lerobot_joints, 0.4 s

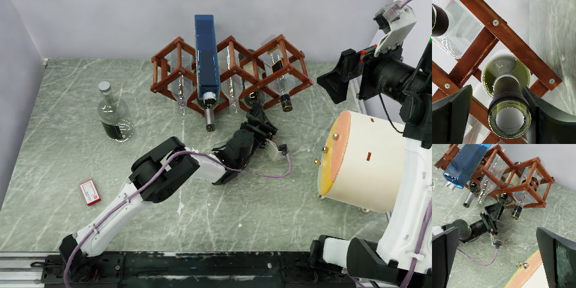R joints -13 72 110 -63 -38 -16, 287 -271 453, 83 45 -32, 47 -88 -1, 86. L joints -55 149 92 55 -21 93, 454 -167 85, 83 -55 -2, 1 6 -100, 56. Camera -180 -4 949, 51 -3 -86, -1 -100 3
{"right_j1.pos": -12.5, "right_j2.pos": 72.5, "right_j3.pos": 110.5, "right_j4.pos": -63.5, "right_j5.pos": -38.3, "right_j6.pos": -16.2, "right_grip.pos": 100, "left_j1.pos": -55.5, "left_j2.pos": 148.7, "left_j3.pos": 91.7, "left_j4.pos": 55.5, "left_j5.pos": -20.5, "left_j6.pos": 93.2, "left_grip.pos": 65}

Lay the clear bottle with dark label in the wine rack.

{"right_j1.pos": -12.5, "right_j2.pos": 72.5, "right_j3.pos": 110.5, "right_j4.pos": -63.5, "right_j5.pos": -38.3, "right_j6.pos": -16.2, "right_grip.pos": 100, "left_j1.pos": -55.6, "left_j2.pos": 149.3, "left_j3.pos": 91.0, "left_j4.pos": 53.7, "left_j5.pos": -20.8, "left_j6.pos": 92.3, "left_grip.pos": 65}
